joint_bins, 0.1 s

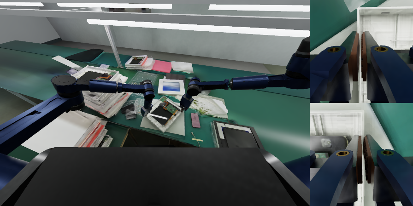R joints -14 56 -88 -96 -66 -70, 464 -248 55, 3 -1 -100, -68 -73 -1, 2. L joints 6 89 -60 104 -77 56, 417 89 50, 18 17 -97, 73 -68 2, 2. Torso joints 46. Base. Camera 21 -1 721, 63 1 -78, 0 -100 -1

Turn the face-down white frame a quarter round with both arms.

129 130 133 130 128 119 0 128 130 128 128 126 120 0 128 128 128 128
